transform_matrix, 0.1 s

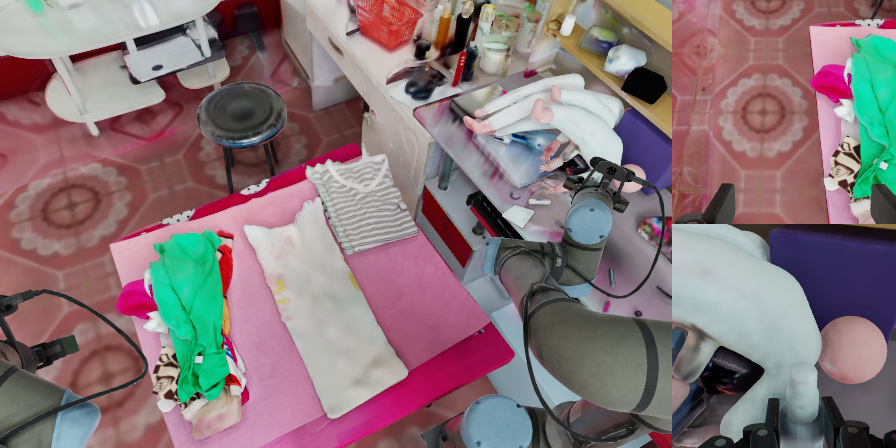R 330 -805 532, 43 -75 -50, -87 -50 1, 30. L 376 367 672, 49 0 -87, -2 -100 -1, 88. Camera -106 75 1469, 52 -25 -81, -44 -90 0
right matrix: 0.256 -0.865 0.432 0.330 -0.431 -0.502 -0.750 -0.805 0.866 0.006 -0.501 0.532; gripper: 0.030
left matrix: 0.873 -0.017 0.487 0.376 -0.021 -1.000 0.002 0.367 0.487 -0.012 -0.873 0.672; gripper: 0.088

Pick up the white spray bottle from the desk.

right matrix: 0.234 -0.876 0.421 0.332 -0.444 -0.482 -0.755 -0.785 0.865 -0.011 -0.502 0.566; gripper: 0.000
